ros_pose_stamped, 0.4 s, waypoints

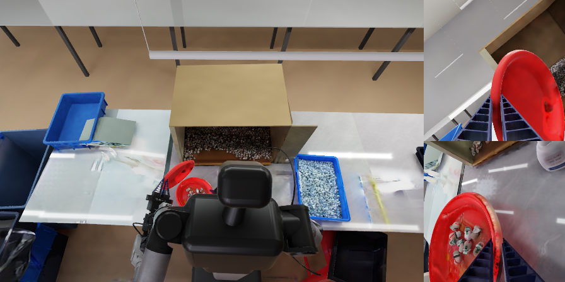R 277 85 55, 44 70 -57, 19 -69 -70, 13. L 230 293 301, 94 -20 26, 0 -80 -61, 13. Camera -194 44 1327, 53 4 -85, 4 -100 -2
right_pose: {position: {x: 0.2775, y: 0.0849, z: 0.0552}, orientation: {x: -0.885, y: 0.004, z: -0.245, w: 0.396}}
right_gripper: {position: 0.0134}
left_pose: {position: {x: 0.2297, y: 0.2935, z: 0.3011}, orientation: {x: -0.549, y: 0.261, z: -0.773, w: 0.185}}
left_gripper: {position: 0.0132}

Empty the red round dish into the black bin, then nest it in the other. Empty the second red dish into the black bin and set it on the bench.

right_pose: {position: {x: 0.2508, y: -0.0232, z: 0.0561}, orientation: {x: -0.867, y: 0.077, z: -0.247, w: 0.425}}
right_gripper: {position: 0.0000}
left_pose: {position: {x: 0.2298, y: 0.2933, z: 0.3009}, orientation: {x: -0.549, y: 0.261, z: -0.773, w: 0.184}}
left_gripper: {position: 0.0000}
